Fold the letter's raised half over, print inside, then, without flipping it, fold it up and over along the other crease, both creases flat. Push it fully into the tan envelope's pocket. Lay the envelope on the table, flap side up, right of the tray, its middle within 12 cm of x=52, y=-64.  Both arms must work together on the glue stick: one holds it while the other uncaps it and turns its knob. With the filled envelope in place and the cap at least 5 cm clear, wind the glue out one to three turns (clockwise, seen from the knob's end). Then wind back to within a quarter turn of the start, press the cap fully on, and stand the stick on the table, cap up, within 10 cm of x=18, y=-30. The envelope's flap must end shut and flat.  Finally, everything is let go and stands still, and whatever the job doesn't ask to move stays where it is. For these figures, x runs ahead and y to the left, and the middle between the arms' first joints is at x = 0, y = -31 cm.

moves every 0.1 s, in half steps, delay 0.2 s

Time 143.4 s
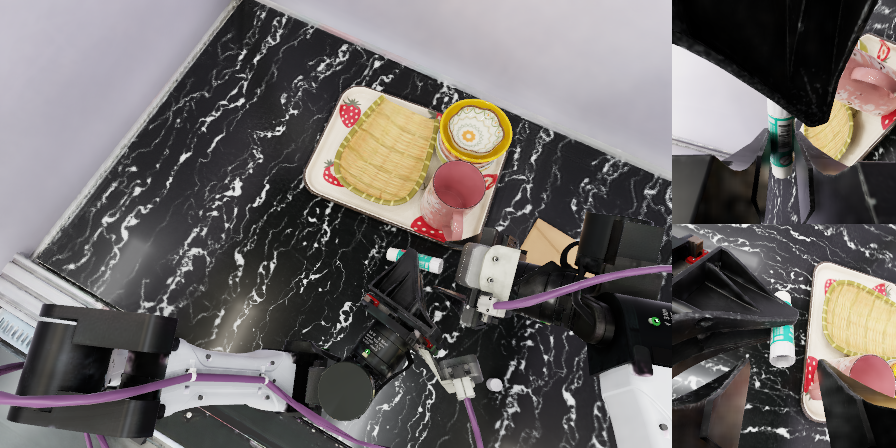C572 R539636283418544536524471593055 L535639286563493577537590477019

hold
hold
R504502503
R504502503
R502502504
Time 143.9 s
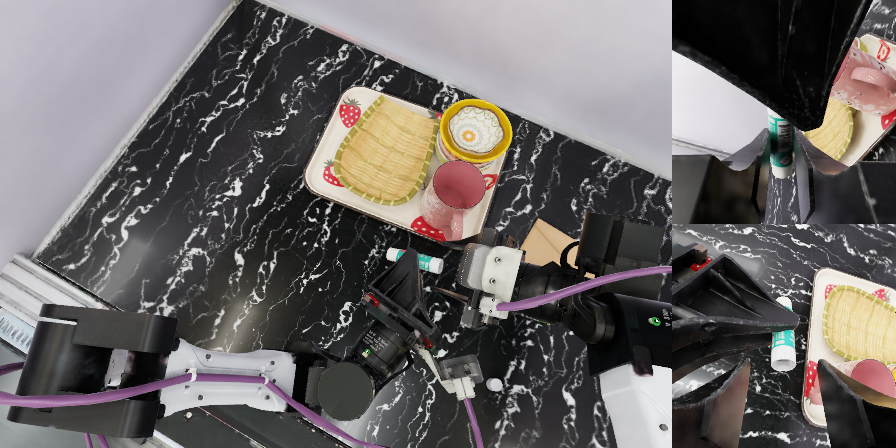C572 R539636283417543535524472593055 L535639286563493577537590477019

R502504504
R502506504
R504504503
hold
hold
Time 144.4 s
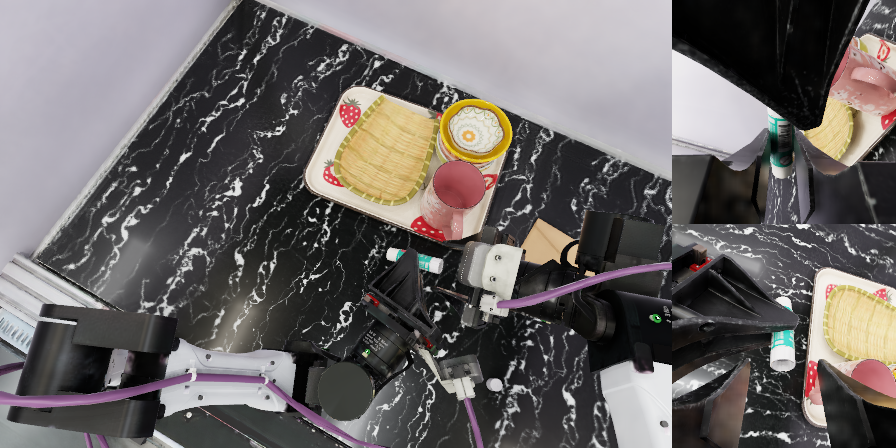C572 R539636283417543535524472593055 L535639286563493577537590477019

hold
hold
hold
R502500499500502500460
R502500499500502500460
R502500499500502500460
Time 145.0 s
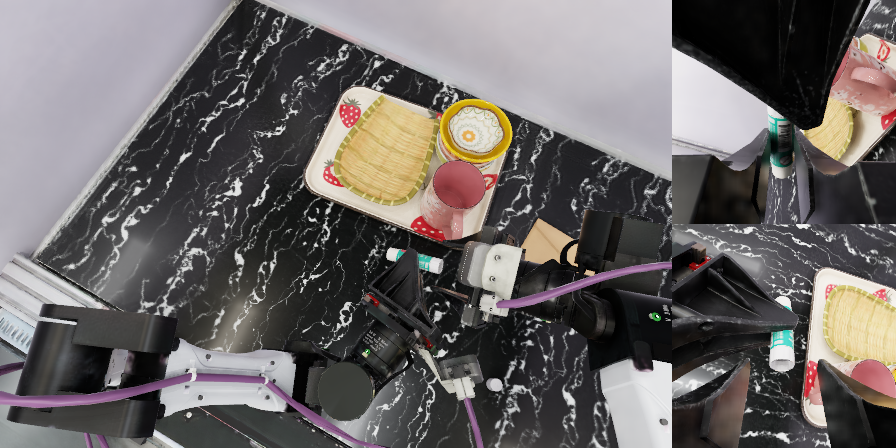C572 R539636283417543534524472593031 L535639286563493577537590477019

R501500502502502499482
R501500502502502499483
R501500502502502499483
R501500502502502499483
R502500504463522515490
R502500504424542531490
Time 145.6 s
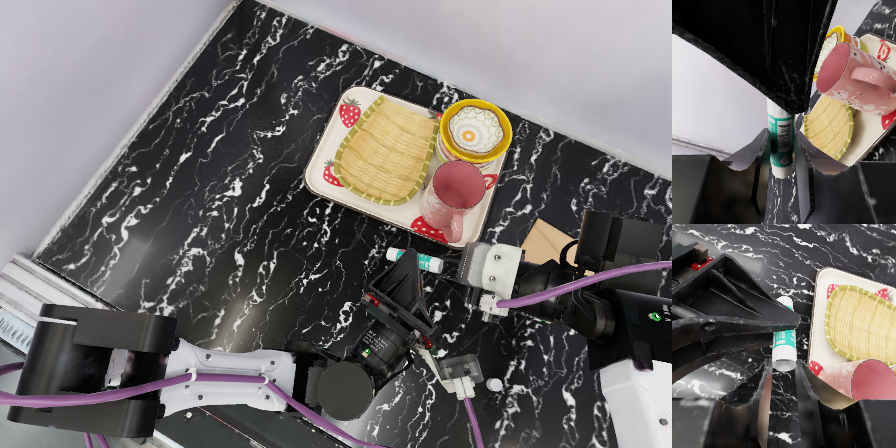C572 R539636283417543534524473593018 L535639287563493577537590477019

R501500502389558547490
R501500502367568556490
R498500501358572561490
R496498500353574564490
R495498498351574565490
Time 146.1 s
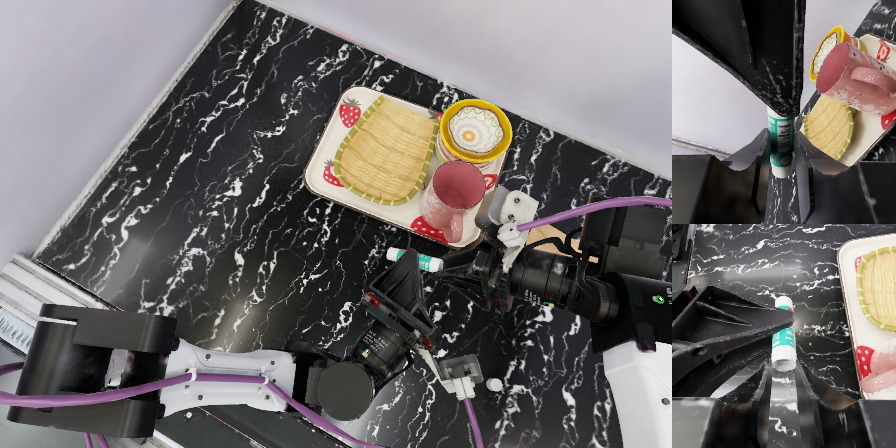C572 R539636283417543536551530581018 L535639286564494577537590477019

R495498498348574564490
R494496497348574564490
R495496498347576565490
R495494498348576567490
R492496497346576568490
